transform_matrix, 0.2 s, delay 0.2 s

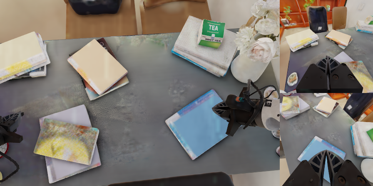R 270 -238 172, 35 45 -82, 85 -51 8, 0. L 308 383 181, 70 -30 -64, -35 -93 6, 0. Camera 96 25 881, 34 -3 -94, -9 -100 0
right matrix: 0.385 0.855 0.348 0.270 0.729 -0.513 0.453 -0.238 0.566 0.079 -0.821 0.172; gripper: 0.000
left matrix: 0.619 -0.352 0.702 0.308 -0.187 -0.934 -0.304 0.383 0.763 0.057 -0.644 0.181; gripper: 0.000

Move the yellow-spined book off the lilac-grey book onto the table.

right matrix: -0.013 0.986 0.168 0.281 0.835 -0.082 0.545 -0.113 0.551 0.147 -0.822 0.154
left matrix: 0.677 -0.339 0.654 0.268 -0.176 -0.937 -0.303 0.361 0.715 0.090 -0.694 0.160
